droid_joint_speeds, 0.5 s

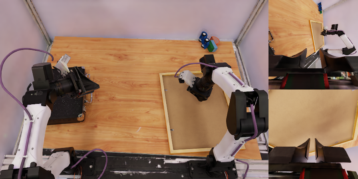R joints 5 99 69 -52 -9 -60, 323 -284 59, 13 17 -98, 90 -43 5, 20. L joints 7 58 55 -38 49 -27, 256 197 253, 59 -68 -43, -14 -61 78, 51. Camera -171 12 950, 51 3 -86, 2 -100 -2

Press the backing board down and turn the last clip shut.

[-0.22, 0.28, 0.37, -0.04, 0.03, 0.23, 0.78, 0.00, 0.00, 0.00, 0.00, 0.00, 0.00, 0.45]
